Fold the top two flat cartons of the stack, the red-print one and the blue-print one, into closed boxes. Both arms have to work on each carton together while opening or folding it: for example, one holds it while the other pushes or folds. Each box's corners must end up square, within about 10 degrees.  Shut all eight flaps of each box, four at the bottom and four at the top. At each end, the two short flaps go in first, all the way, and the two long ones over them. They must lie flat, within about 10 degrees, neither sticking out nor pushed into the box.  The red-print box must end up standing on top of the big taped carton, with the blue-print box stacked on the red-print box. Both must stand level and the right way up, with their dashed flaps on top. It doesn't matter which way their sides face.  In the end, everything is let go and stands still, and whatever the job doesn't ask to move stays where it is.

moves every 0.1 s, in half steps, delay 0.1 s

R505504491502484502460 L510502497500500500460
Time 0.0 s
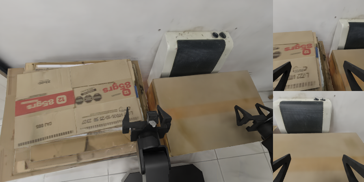C567 R635641299486538591599503514099e663636181 L523624286489534593599499512099e527637168

R511508481506470503460 L521508493498500502460
R538514475504468497460 L530510490498502500460
R544528470501468496460 L540512487498504498474
R532528472502466498460 L534512484498502500491
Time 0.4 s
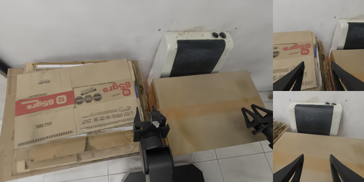C567 R635640296465533588593505536042e674633180 L526624285488534593599499513046e530637168

R532526474502466498466 L534512486
R536528475500468498485 L536510487
R536528475500468498500 L534512484
R529526480500478498500 L522512487502494488500
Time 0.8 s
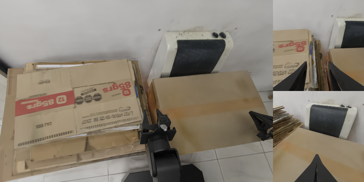C567 R638641291442528577580503559000e690626181 L531626284488534593599499513040e534638166

R524524487498488498500 L509512491505484475500e534502488
R512518487498488502500 L507516495507480467500e537502493
R510514489498488502500 L506520497506482469500
R515514494498488498500 L511526495507484467500
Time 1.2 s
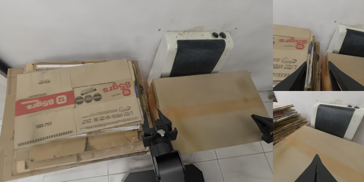C567 R641644288434527570573503568000e697621183 L531625283482530594595481524040e540638165

R513510494500488500500 L507532495505482464500e533500494
R510506497502490500500 L497534494501480466500e517500496
R512504498502490500500 L504530497502484470500
R510506497500488500500 L506524499506484469500
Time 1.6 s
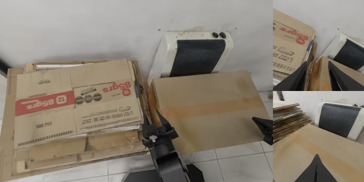C567 R642645286428526564567503574000e701619185 L531627282476528593583456535040e547638166

R512508498500488498500 L506526499505480464500e524500503
R512506500502488498500 L500528498505480466500e507500505
R512506498502488498500 L506520503506486473500
R512510498500488498500 L502520502506484471500
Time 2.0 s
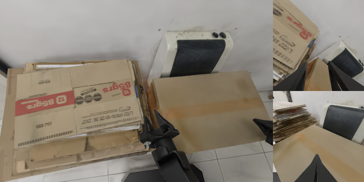C567 R643645284422524557560503580000e704616188 L531630282469529591564436542040e553638166

R512508502500494498500e513490512 L504516501503490480500e499500506
R512508502501494496500 L504514503503488480500e487502508
R509506495502490498500 L499506508507488479500
R510506499500494498500e510488513 L497502508506490485500e496502512
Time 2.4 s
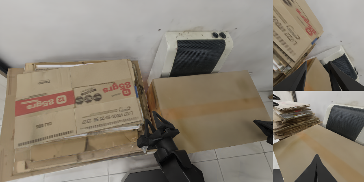C567 R643645283418523552554503584000e706614190 L531633281465532588547424546040e555638167

R514506504500494498500 L503502508507488479500e504500515
R506504501e507492511 L505500509504496488500e485502510
R512506502501494496500 L497498508506490485500
R512504498502490498500 L499498510511486475500
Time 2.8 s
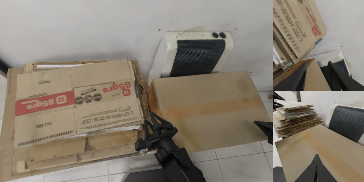C567 R644646282415522548550502587000e707613192 L531635281462534586532418547040e556638168

R512506500501494496500 L497500508506488483500e511500512
R511504508 L505498509503498492500e493502509
R504502503 L503492510504504503500
L495492507
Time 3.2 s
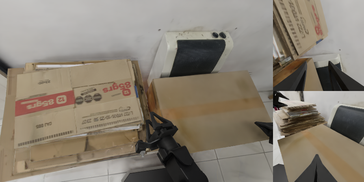C567 R645646282414523545547501588000e708612193 L531636281460536584519413546040e559637169

L497496506
L499496506
R504500503 L497496506
L497498504
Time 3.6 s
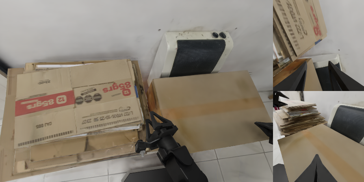C567 R645647282414523545547501589000e708612193 L531635282460534585520413545040e559637169

hold
hold
L500504500
hold
hold
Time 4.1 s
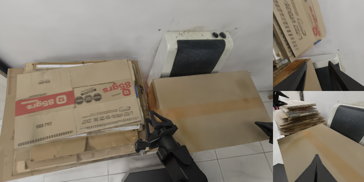C567 R645646282414523545547501588000e708611194 L531635282460534585521413545040e558637170

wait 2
L500500500e496500501
L499496504502498498500e488502502
L501492508509498495500e479502503
L502486512513496492500e469504506
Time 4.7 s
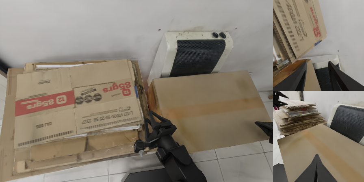C567 R645646282414523545547501588000e708611194 L530635282459533585518412543040e556638170

L502486512513494490500e461504507
L502486512512494489500e454504510
L501490510512492487500e450502509
L501496508510492483500e446500509
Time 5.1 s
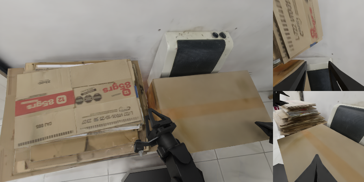C567 R645646282414523545547501588000e708611194 L530633284457529585507407535040e549638170

L501502504506492485500e444500509
L500506500502492486500e446498511
L504508499500492484500e448496509
L503512494496492485500e452496510
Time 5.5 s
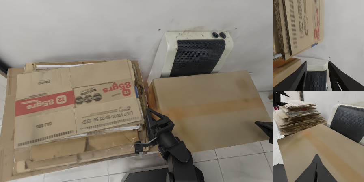C567 R645646282414523545547501588000e708611194 L529635284455533583491406532040e538638172

L503512494495494489500e458494509
L503512494495496491500e465494507
L505512495495498493500e475496505
L504506497e485498504
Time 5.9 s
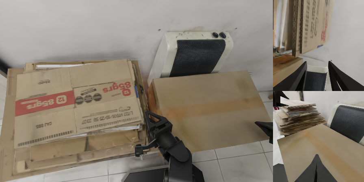C567 R645646282414523545547501588000e708611194 L529638282454540579480408535040e531637173

L506500501e494498503
L506500501
L506498501
L506498501
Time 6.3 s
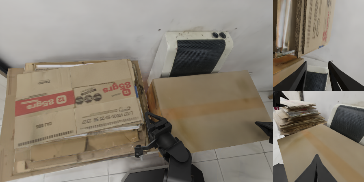C567 R645646282414523545547501588000e708611194 L529638282454540579480409535040e529637173

L506498501
L504498503
hold
hold
hold
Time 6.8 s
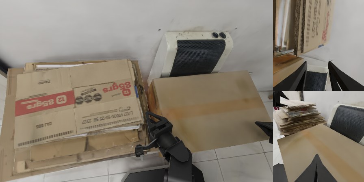C567 R645646282414523545547501588000e709611194 L530638282454540579480408535040e529637174

hold
R503502496502494502500 L492508527495500495500
R505504493504488503500 L483516554489500492500
R509510495503488496500 L473510565491496495500
R509510491500488498500 L477510537494496497500
R508510487502484500500 L489522507
